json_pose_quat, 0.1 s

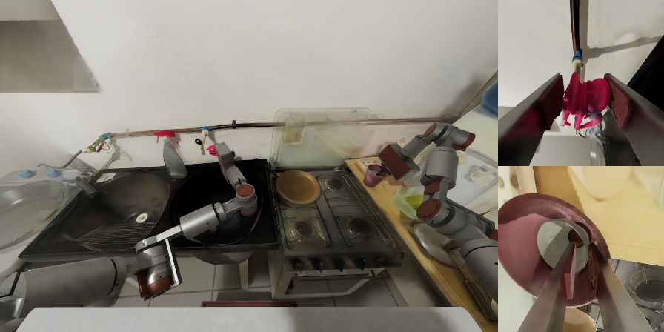R 663 -658 152, 21 3 -98, -97 -13 -21, 12. L 691 143 296, 89 44 -6, -1 -11 -99, 40. Base. Camera 60 -1 753, 75 0 -66, 0 -100 0
{"right": {"position": [0.663, -0.658, 0.152], "rotation": [0.080, -0.748, 0.655, -0.071], "gripper": 0.012}, "left": {"position": [0.691, 0.143, 0.296], "rotation": [0.564, -0.636, 0.353, -0.390], "gripper": 0.040}, "base": [0.000, 0.000, 0.000]}

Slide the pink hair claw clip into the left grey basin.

{"right": {"position": [0.664, -0.657, 0.167], "rotation": [0.081, -0.748, 0.655, -0.071]}, "left": {"position": [0.643, 0.150, 0.289], "rotation": [0.545, -0.667, 0.326, -0.388], "gripper": 0.034}}
